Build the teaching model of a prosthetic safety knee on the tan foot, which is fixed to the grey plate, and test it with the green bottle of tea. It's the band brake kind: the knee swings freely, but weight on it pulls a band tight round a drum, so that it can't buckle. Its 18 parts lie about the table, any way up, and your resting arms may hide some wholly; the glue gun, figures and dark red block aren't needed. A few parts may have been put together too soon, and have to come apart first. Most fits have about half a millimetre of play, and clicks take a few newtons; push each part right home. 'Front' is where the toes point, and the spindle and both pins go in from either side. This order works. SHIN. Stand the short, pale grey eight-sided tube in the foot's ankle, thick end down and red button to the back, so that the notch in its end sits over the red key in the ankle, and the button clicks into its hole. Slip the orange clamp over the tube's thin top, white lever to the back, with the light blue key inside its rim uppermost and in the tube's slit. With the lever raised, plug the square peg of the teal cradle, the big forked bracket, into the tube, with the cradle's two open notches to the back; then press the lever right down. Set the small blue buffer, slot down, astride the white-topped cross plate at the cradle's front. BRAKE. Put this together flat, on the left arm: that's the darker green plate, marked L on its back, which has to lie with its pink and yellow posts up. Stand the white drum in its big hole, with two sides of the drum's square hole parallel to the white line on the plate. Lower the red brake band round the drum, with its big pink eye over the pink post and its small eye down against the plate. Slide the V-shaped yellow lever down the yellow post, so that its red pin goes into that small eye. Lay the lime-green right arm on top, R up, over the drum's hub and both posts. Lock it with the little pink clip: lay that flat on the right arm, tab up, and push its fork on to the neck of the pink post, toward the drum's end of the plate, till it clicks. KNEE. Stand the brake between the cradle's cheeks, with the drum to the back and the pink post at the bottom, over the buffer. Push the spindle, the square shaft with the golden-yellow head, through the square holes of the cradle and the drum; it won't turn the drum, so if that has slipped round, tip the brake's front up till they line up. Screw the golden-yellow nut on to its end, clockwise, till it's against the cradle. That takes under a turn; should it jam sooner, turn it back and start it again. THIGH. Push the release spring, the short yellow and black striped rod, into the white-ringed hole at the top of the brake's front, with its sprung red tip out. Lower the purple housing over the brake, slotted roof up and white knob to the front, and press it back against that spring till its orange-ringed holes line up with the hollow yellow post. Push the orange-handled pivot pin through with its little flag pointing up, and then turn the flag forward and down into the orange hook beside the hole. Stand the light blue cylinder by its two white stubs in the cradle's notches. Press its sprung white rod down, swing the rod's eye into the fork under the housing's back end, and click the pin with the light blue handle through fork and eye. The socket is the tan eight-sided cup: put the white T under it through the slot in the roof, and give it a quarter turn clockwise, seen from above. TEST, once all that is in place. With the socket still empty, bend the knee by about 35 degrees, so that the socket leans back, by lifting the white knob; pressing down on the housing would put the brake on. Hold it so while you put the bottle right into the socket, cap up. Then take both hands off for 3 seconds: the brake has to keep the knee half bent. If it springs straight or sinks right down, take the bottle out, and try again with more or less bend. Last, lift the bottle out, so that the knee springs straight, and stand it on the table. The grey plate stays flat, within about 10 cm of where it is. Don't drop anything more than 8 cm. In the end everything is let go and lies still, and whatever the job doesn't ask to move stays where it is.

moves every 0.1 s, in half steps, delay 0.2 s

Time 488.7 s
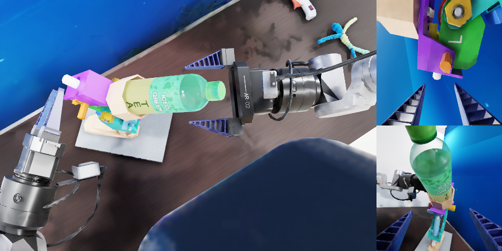C573 R501658314404477484489478597102e599614311 L444651313527486595448581527053e446656182

L495496487
L497498488
L497498488
L498498490
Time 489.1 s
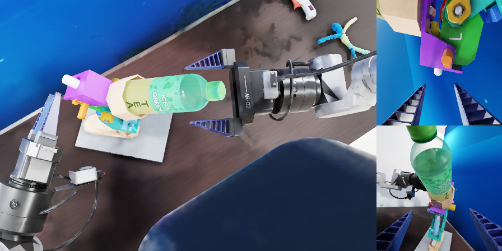C573 R501658314404477484489478597102e599614311 L444651311527486595448581527053e446655180

L500498496
hold
hold
hold
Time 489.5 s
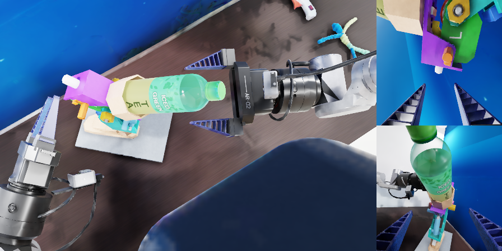C573 R501658314404477484489478597102e599614311 L443650309527486595448581527053e446655179

hold
hold
hold
hold
hold
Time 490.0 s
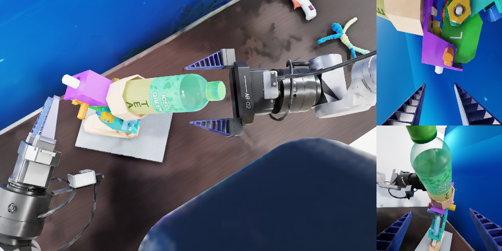C573 R501658314404477484489478597102e599614311 L443650309528486595448581527053e446655179

hold
hold
hold
hold
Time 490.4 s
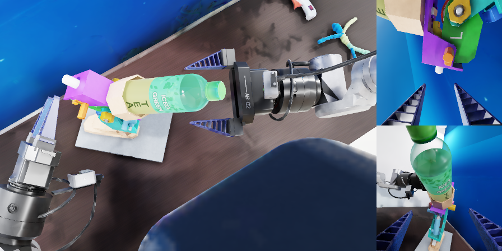C573 R501658314404477484489478597102e599614311 L443650309528486595448581527053e446655179

hold
hold
hold
hold
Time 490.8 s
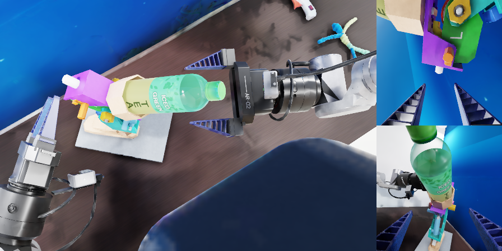C573 R501658314404477484489478597102e599614311 L443650309528486595448581527053e446655179

hold
hold
hold
hold
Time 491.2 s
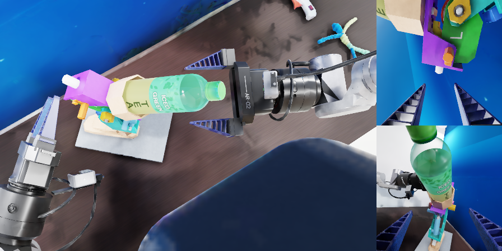C573 R501658314404477484489478597102e599614311 L443650309528486595448581527053e446655179

hold
hold
hold
hold
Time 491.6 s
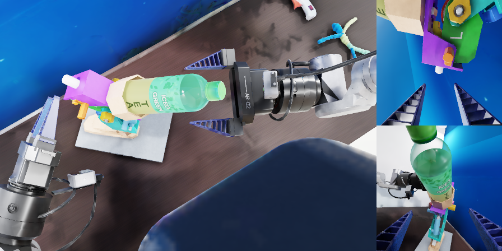C573 R501658314404477484489478597102e599614311 L443650309528486595448581527053e446655179

hold
hold
hold
hold
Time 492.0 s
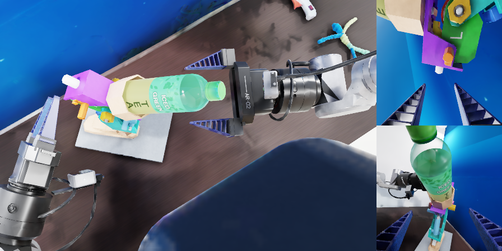C573 R501658314404477484489478597102e599614311 L443650309528486595448581527053e446655179

hold
hold
hold
hold
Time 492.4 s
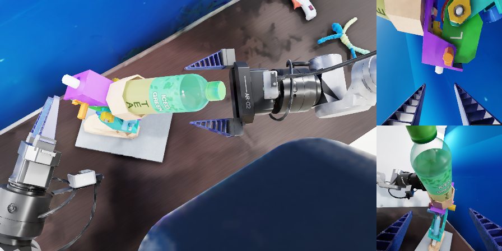C573 R501658314404477484489478597102e599614311 L443650309528486595448581527053e446655179

hold
hold
hold
hold
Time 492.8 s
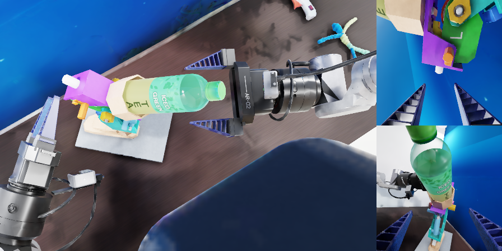C573 R501658314404477484489478597102e599614311 L443650309528486595448581527053e446655179

hold
hold
R497484492499504511500 L496508489
R496470485499510521500 L495516478
R492464480497512525500 L493522472
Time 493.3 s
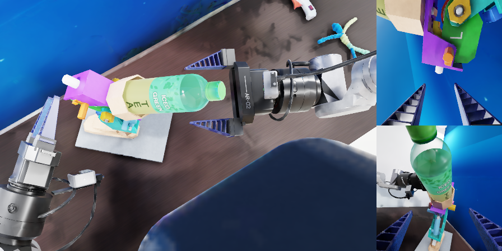C573 R501658314404476484489478597102e599615311 L443650309528486595448581527053e447655179

R491466482498512523500 L493520472
R479472488499508515500 L492520474
R469478494499504506500 L492520474
R465480499 L494514484
